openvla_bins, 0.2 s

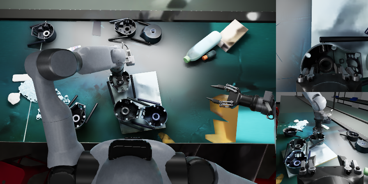R 332 2 931, -82 -24 51, 40 -89 22, 60. L -106 -67 1188, 0 32 95, 20 93 -31, 43. Camera 1156, 1 -31 -95

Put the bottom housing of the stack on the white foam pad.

128 128 128 128 128 128 172 128 129 131 128 128 128 0
